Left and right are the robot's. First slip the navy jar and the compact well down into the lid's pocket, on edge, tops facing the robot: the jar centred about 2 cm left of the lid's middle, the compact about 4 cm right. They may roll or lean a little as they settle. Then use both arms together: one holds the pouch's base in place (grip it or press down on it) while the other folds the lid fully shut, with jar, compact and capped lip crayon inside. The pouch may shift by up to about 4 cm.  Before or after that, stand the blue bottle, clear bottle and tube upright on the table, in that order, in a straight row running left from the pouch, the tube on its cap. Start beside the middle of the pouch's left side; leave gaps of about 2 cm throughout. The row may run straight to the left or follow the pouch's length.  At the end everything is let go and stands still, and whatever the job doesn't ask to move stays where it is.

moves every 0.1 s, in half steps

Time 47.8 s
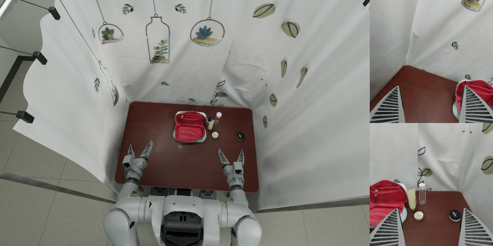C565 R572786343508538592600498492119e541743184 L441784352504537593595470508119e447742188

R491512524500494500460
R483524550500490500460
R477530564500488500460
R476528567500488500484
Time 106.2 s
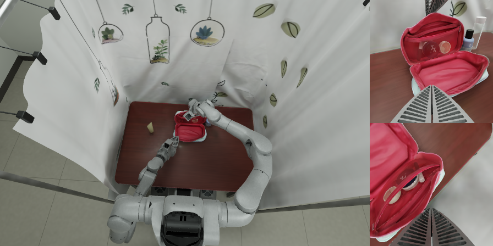C565 R514805424480583552437448558000e590737319 L492832379538553576589502455000e419778242

R504500454497530518500 L497504499
R503504451496530520500 L497504499
R502508449496528520500 L497504499
R502514449496528520500 L497504499
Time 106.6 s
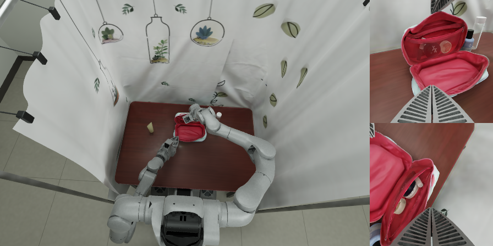C565 R514803416480580556459441569000e594741314 L492832379538553576589502455000e419778242

R500516449494528521500 L497504499
R500520449492526521500 L497504499
R498522450495524523500 L497504499
R498524450495524523500 L497504499
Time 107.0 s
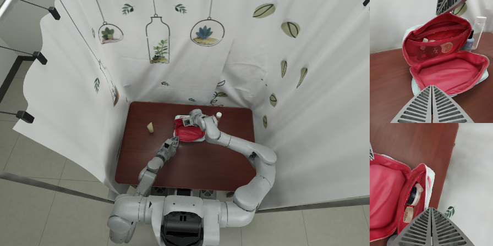C565 R514804409478578559482437576000e596748308 L492832379538553576589502455000e419778242

R500528448492524521500e505536465 L497504499
R500532449492524521500 L497504499
R502532453493522523500 L497504499
R500534454493522523500 L497504499
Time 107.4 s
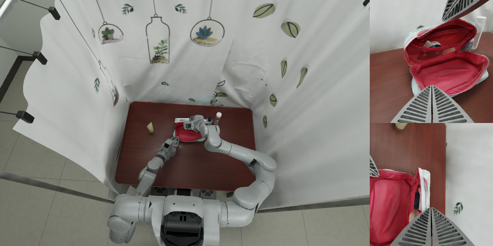C565 R514806402475575561505438578000e596755301 L492832379538553576589502455000e419778242

R499538452493522523500 L497504499
R498540454493520523500 L497504499
R496542455493518523500 L497504499
R494546456493518523500 L497504499
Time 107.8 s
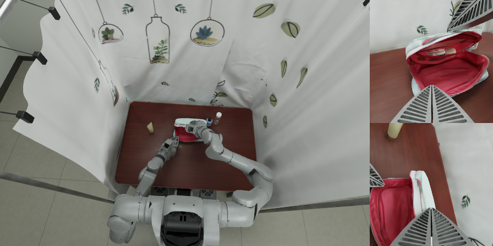C565 R515810396472572564527442577000e594765289 L492832379538553576589502455000e419778242

R494548456493516523500e472560414 L497504499
R492548456493516523500e468558409 L497504499
R488550458495514523500 L497504499
R489544466497514522500 L497504499
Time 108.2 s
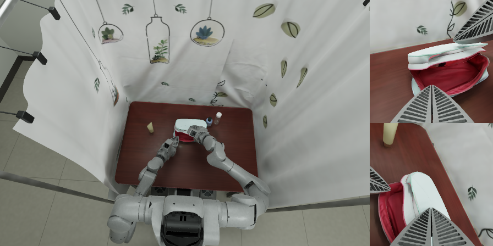C565 R515816392469568566545449573000e589775274 L492832379538553576589502455000e419778242

R489542468497512522500 L497504499
R489534474497508516500 L497504499
R491532480495506512500 L497504499
R494524489498506513500 L497504499
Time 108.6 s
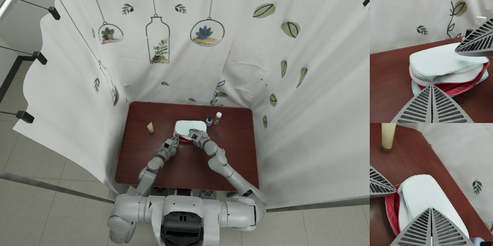C565 R515820389466565568555455571000e585779264 L492832379538553576589502455000e419778242

R496520493499506511500 L497504499
R492522490499504509500 L497504499
R494514494500502506500 L497504499
R496512495501504508500 L497504499
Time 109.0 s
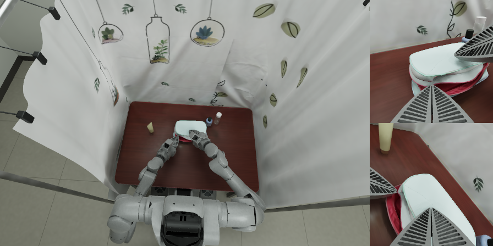C565 R514823389465563569560458568000e582781258 L492832379538553576589502455000e419778242

R499512496499506511500 L497504499
R496518493500508513500 L497504499
R496514493499506509500 L497504499
R493512492 L497504499
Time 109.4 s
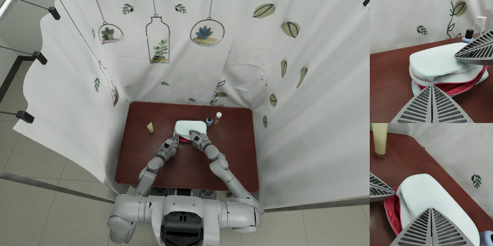C565 R515824389464560571565462566000e580782254 L492832379538553576589502455000e419778242

R496506495 L497504499
R498506494 L497504499
R498506494 L497504499
R498506494 L497504499
R498506494 L497504499
R498506494 L497504499
R499506496 L497504499
R499506496 L497504499
R499504496 L497504499
R499504496 L497504499
R499506496 L497504499
R499506496 L497504499
R499504496 L497504499
R499504496 L497504499
R503476497499502504540 L497492499
R508446499500504506540 L497480499
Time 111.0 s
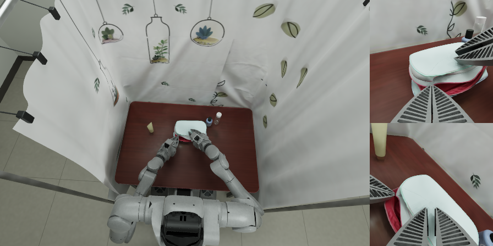C565 R515821388464560571567463565024e579782254 L492832379537554576589501455000e419778241

R506440500500504506540 L497474499
R521460508500506506524 L484456490503492497500
R537474515501508508514 L470440478509486495500
R540486514499508509500 L467438469509482495500
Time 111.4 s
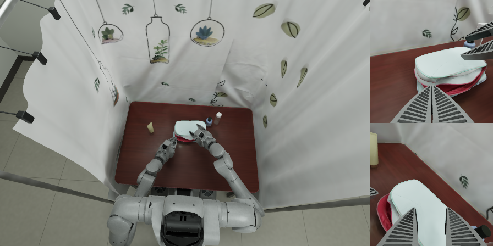C565 R521814390464559573572467562058e580782254 L488825375533552579592501461000e420776235

R535490512499506509500 L457442472510482497500
R538494513499506509500 L450444476510484497500
R538496513499506509500 L444444476510484499500
R521498508499504504500 L466458486508488498500
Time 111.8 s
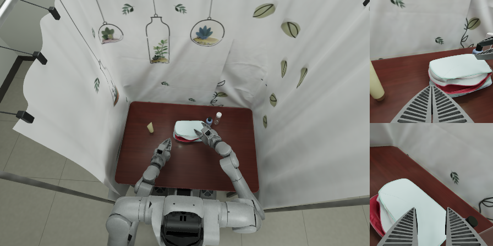C565 R529813393464558574576472559058e580782253 L479817369525549584596502471000e421771222

R523498507499504504500 L464460486508488498500
R533496512500506506500 L449450485508484499500
R540496514500508506500 L441444481508482499500
R521498508499506504500 L463458489508490498500
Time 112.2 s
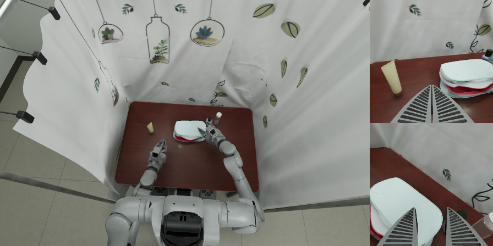C565 R535812395465557575580476555058e580782253 L470811365516546587598503480000e422766213

R524498509500506506500 L462458487508490498500
R535496512500506506500 L455448483508486498500
R540496514500508506500 L446440478508482498500
R524496509500504506500 L464456486506488498500
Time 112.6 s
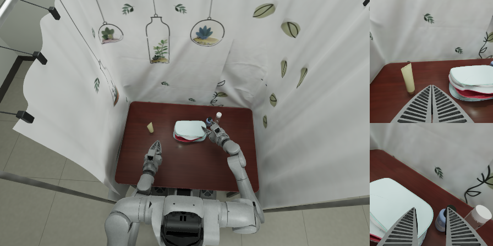C565 R542812397466556576583479552058e579782253 L462804361509544590599502489000e424760205

R524494509500504506500 L462456485506488500500
R535492510500506506500 L450446483508484499500
R542492512501508508500 L444438476508482499500
R525494506500506506500 L462456485506488498500
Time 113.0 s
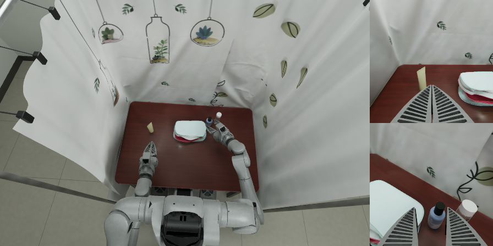C565 R549811399467554577586484548058e579782253 L453797357500541591600502499000e426753198

R523494507499504504500 L462456487506488498540
R534492508500506506500 L450448483508486499540
R544492511501508508500 L444440476508484499540
R526494508502504506500 L462458485506488498540
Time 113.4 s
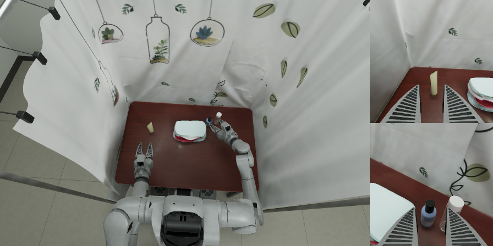C565 R556810400468553579589488544058e579782253 L445790352492539592600502508053e428746192

R525496506501504504500 L459460490506488498540
R530494507500506506500 L449456493508486499540
R530494509500506506500 L449454493508486499540
R524496509501504504500 L460462494508488499529
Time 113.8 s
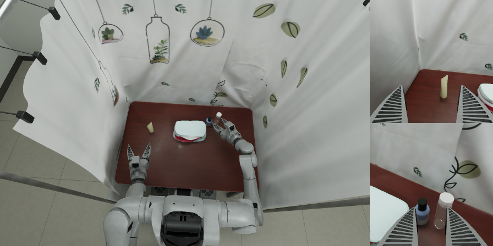C565 R561810401469552579591491541058e578782254 L436785350485537592599501516111e430741189

R520492508501502504500 L470468499506490500514
R518494511502504506500 L484476503504494499500
R518496515502506506500 L495482504
R516496516502506506500 L497486505
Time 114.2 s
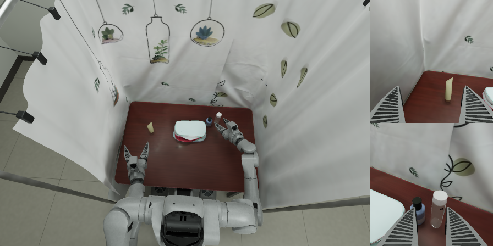C565 R565811402469551580592495538058e578782255 L434783349482536591598501519119e432740188

R515494514502504506500 L497486505
R513494513 L497486505
R510492511503502503500 L499486504
R510492511503504503500 L499488504
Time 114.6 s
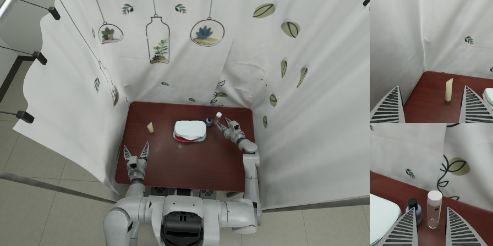C565 R567811404470550581593498537058e577782256 L434782349481536591598501520119e432740188

R510494511 L499490503
R510494511501504502500 L499494503
R508492510
R504494507
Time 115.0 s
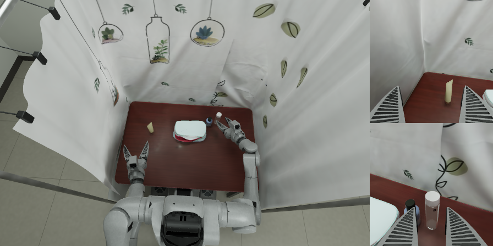C565 R568811405470550581594499535058e576782256 L434782350481535592598501520119e432740188

R506494504
R506494504
R504494505
R501496504
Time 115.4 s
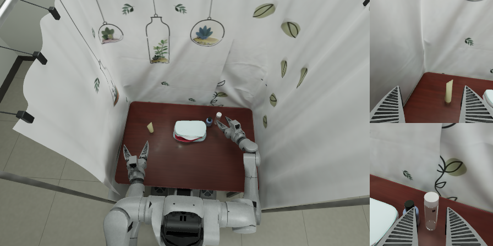C565 R568810405470550582594499535058e576782257 L434782350481535592598501520119e432740188

hold
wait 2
R493516517
R486532534
R485536543
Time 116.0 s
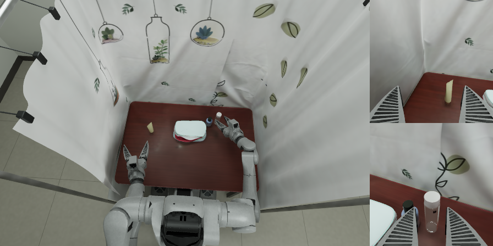C565 R566815409470550581594500535058e575783259 L433782350481535592598501520119e432740188

R487532544
R489526537502500499495
R491520530502500499495
R494514521502500499489
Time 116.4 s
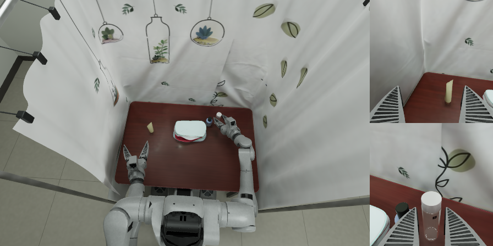C565 R564820415470550582594500534051e573783264 L433782350481535592598501520119e432740188

R496508514501498497489
R498504507501498497489
R499500503501500497489
R497494499499500498489
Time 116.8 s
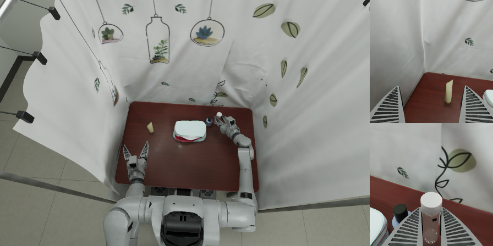C565 R564820417470549582594499534035e573782266 L433782350481535592598501520119e432740188

R495490497500500500489
R493462498500498500489
R491436499502498499490
R496408501502500499495
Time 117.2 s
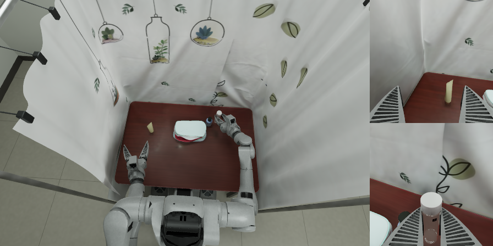C565 R563812416470550582594499535033e573782267 L433782350481535592598501520119e432740188

R496398501500500500495
R499432503502500499495
R499472503502498499505
hold
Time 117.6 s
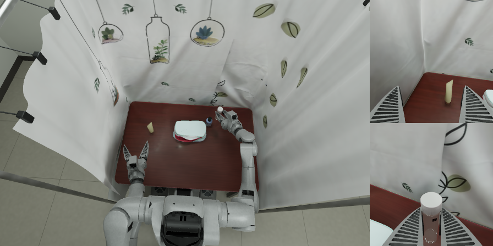C565 R563801416470549582594499535033e575781270 L433782350481535592598501520119e432740188

hold
hold
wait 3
R469468495501496491500
R437436493501490483500
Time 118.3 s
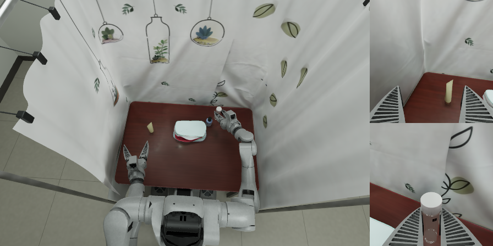C565 R558798415469551581593496537033e575781271 L433782350481535592598501520119e432740188

R429430494504488486500
R442438498506490492500
R440458496505492496500
R438464497506492500500
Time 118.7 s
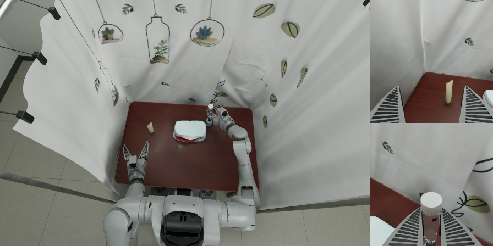C565 R544787414465550580589491544033e575780275 L433782350481535592598501520119e432740188

R435476494505492503500
R432486493505492503500
R432494491503492501500
R432500491503492501500
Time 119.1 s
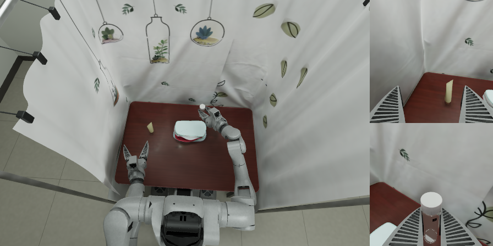C565 R530785412459547578586492550033e571781275 L433782350481535592598501520119e432740188

R432506491503494503500
R432508491501494504500
R431516487499494503500
R435520488500496500500
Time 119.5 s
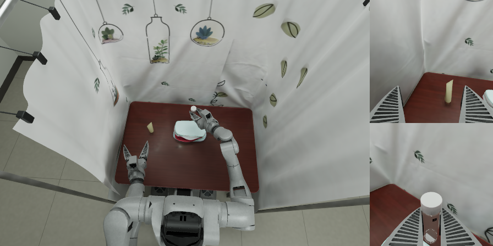C565 R516787409455546576584494554033e566782274 L433782350481535592598501520119e432740188

R435522488500496500500
R435526488499496503500
R437528487498496501500
R434528486498496501500e480502492
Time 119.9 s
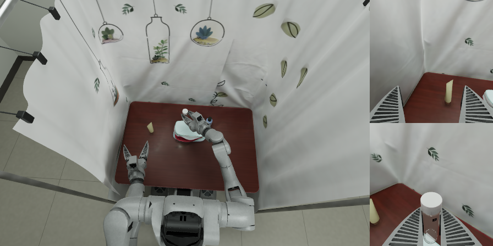C565 R503792407452547574582495557033e561783272 L433782350481535592598501520119e432740188

R436526485498496501500
R434526484498496501500
R432526484498496501500
R434528486497496499500
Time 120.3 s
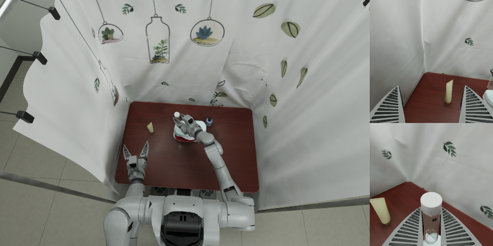C565 R489798403449548571580497559033e556783271 L433782350481535592598501520119e432740188

R436528485497496499500
R437524487497496499500
R437522489
R436522489497498499500
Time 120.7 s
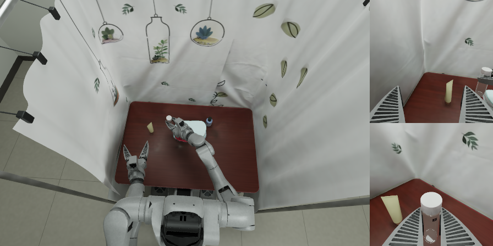C565 R476804400448551568579498562033e550783270 L433782350481535592598501520119e432740188

R435526488497496499500
R437526487
R439526488500496500500
R443524487
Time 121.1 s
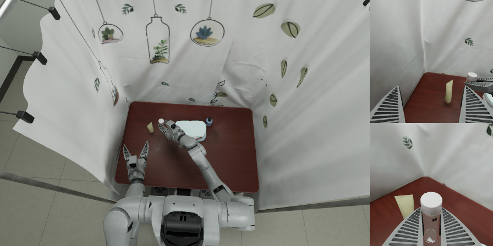C565 R464809397446552566577499564033e545782269 L433782350481535592598501520119e432740188

R463518491
R475520495503498501500
R482530495504496501500
R483532493
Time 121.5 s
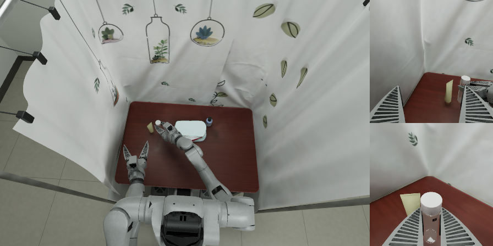C565 R459814396444550566576499565033e544782268 L433782350481535592598501520119e432740188

R487526492503498501500
R492516496
R497516497
R499514496
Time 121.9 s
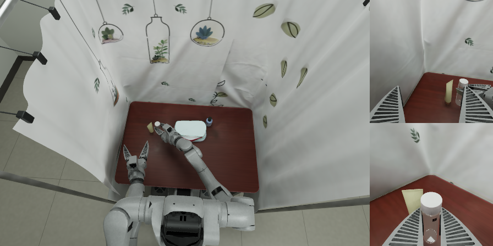C565 R458817396443549566575499566033e544782267 L433782350481535592598501520119e432740188

R499514496
R499514496
R497514499
R497514497
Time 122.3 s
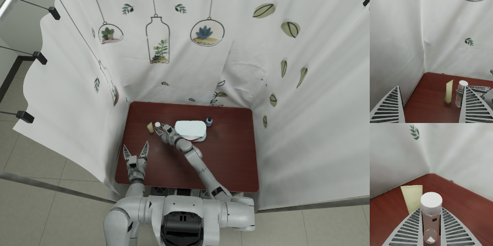C565 R458819396443550566575499566033e544782266 L433782350481535592598501520119e432740188

R497512497
R497508497
R499504496
R499502496
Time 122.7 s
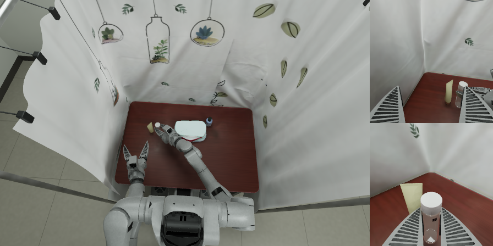C565 R458820396443550566575499566033e544782266 L433782350481535592598501520119e432740188

R499502496
hold
hold
hold
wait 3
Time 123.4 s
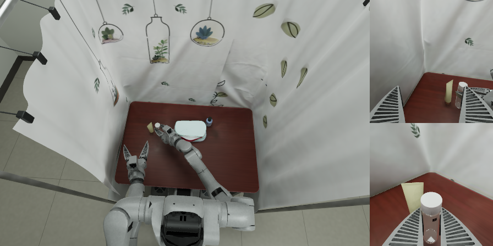C565 R458820395443549566575499566033e544782265 L433782350481535592598501520119e432740188

R500500500500500500526
R500500500500500500526
R500500500500500500516
hold
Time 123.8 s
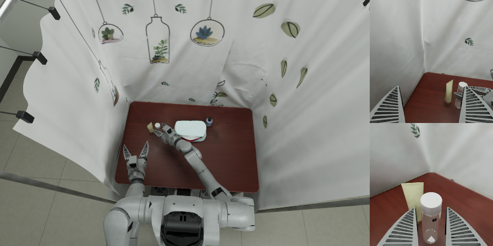C565 R458820395443549566575499566057e545783265 L433782350481535592598501520119e432740188

hold
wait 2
R514482485
R529462467
R553466468498504501500
